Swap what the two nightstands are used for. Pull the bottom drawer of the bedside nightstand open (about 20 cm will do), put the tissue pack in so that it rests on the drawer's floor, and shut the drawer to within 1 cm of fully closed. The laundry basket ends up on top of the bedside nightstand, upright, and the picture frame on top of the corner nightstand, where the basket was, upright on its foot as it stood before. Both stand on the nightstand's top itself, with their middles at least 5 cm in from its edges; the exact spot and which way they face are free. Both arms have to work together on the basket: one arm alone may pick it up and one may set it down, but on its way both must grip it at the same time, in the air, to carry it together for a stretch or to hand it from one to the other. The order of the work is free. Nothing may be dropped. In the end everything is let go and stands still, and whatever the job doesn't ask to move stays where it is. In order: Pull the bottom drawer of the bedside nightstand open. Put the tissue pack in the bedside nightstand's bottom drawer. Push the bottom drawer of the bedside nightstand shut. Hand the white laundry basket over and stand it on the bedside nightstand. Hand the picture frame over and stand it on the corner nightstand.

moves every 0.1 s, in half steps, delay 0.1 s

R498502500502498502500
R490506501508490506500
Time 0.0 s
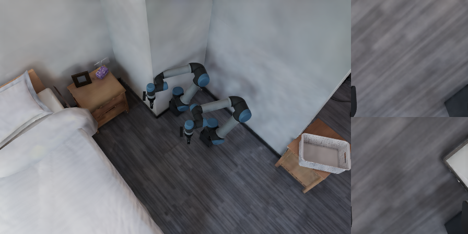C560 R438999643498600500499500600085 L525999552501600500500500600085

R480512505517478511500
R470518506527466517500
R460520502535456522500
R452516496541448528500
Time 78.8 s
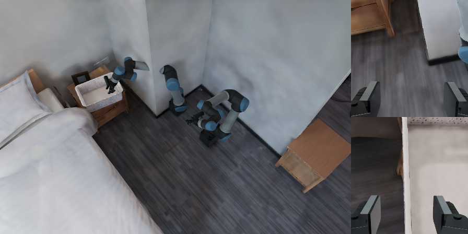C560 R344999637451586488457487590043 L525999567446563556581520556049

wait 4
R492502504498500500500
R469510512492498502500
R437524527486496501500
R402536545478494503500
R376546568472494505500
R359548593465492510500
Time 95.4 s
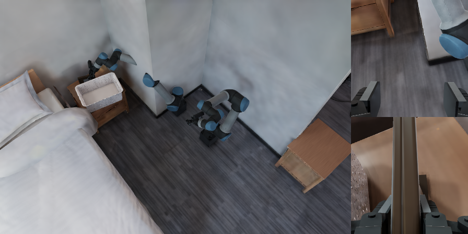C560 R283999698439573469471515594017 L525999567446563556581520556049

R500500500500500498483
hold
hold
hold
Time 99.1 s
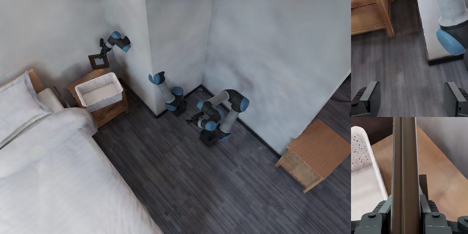C560 R321999708439576478481513597017 L525999567446563556581520556049

R570550185507416490490
R555534291504442494490
R579534282502438496490
R619538248502424496490
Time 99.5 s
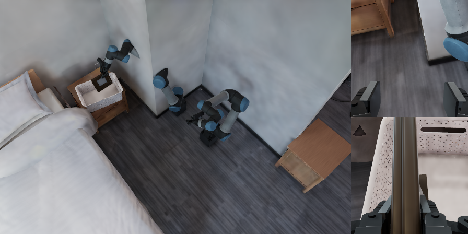C560 R331999661457580458442512581017 L525999567446563556581520556049

R608534277502434496490
R633532287502432496490
R676536271500422496490
R659532298500430496490
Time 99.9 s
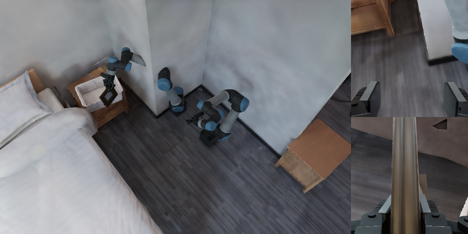C560 R353999621481581445414512549017 L525999567446563556581520556049

R675528321498430498490
R711530321496424498490
R688528343496434498490
R695522372494438496490
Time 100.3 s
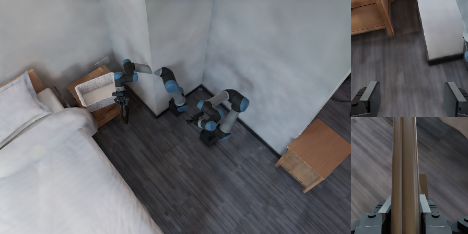C560 R388999584510581442401514502017 L525999567446563556581520556049

R718524383494432496490
R693520398494440496490
R682518425494446496490
R687516437494446496490
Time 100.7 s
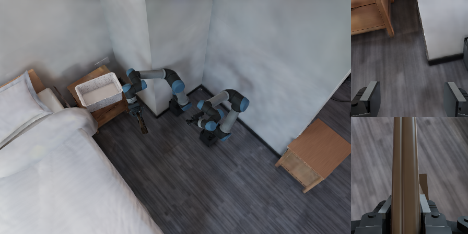C560 R422999565533578447407515466017 L525999567446563556581520556049

R738520432490432495490
R696514458492446496490
R649510476494460494490
R593506487496476496490
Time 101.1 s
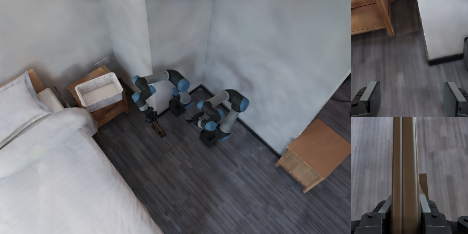C560 R458999556552575458425515435017 L525999567446563556581520556049

R540504496498490498490
R512504499
hold
hold
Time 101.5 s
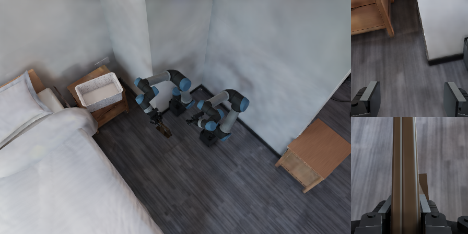C560 R466999555555574461430515430017 L525999567446563556581520556049

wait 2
L492494492502498496500
L471482471505494490500
L443468441507490482500
L414460416509486476500
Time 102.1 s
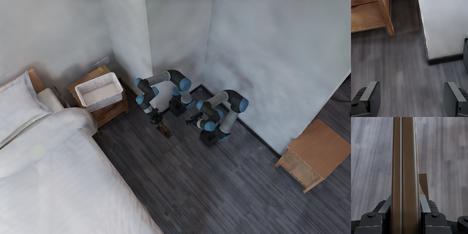C560 R466999555555574461431515430017 L522999564447564556580516558049

L393462400510482470500
L379470394512478469500
L377484396510478468500
L387496406510480470500
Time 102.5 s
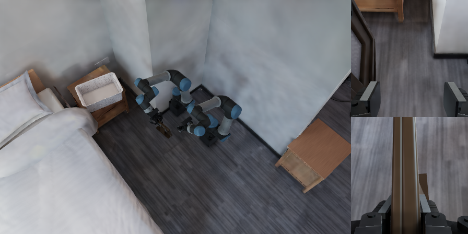C560 R466999555555574461431515430017 L503999546452569554574498568049

L406506425507484476500
L438508453505490484500
L471506478502496494500
L492502496
